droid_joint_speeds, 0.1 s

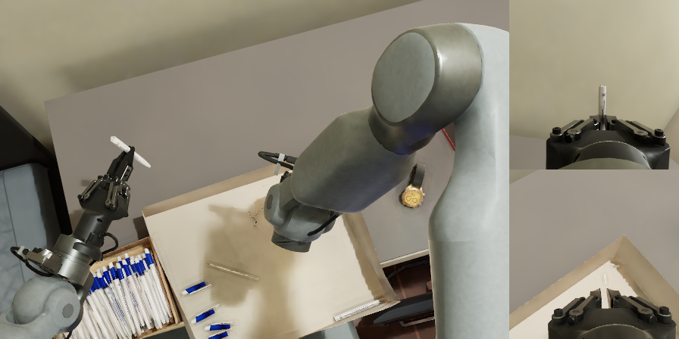R joints 43 75 -130 111 -164 39 21, 405 -211 72, 33 -21 -92, -56 -83 -2, 11. L joints 24 -35 54 -94 -85 -30 8, 519 79 213, 76 -65 -4, -55 -67 50, 9. Camera 152 -24 1248, 25 -8 -96, -32 -95 0

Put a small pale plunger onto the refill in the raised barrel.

[0.02, 0.37, -0.30, -0.01, 0.42, -0.03, -0.48, 0.87, 0.00, 0.00, 0.00, 0.00, 0.00, 0.00, 0.00, 1.00]
